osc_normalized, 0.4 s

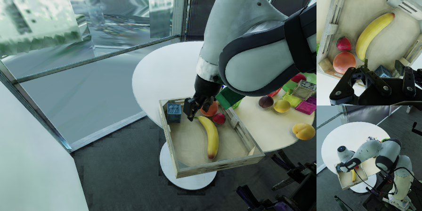R 533 152 102, 2 2 -100, -5 100 2, 69. Camera 315 453 503, 59 -37 -72, -53 -85 0

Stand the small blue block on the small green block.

[0.302, 0.132, -0.006, -0.002, -0.004, 0.774, -0.82]
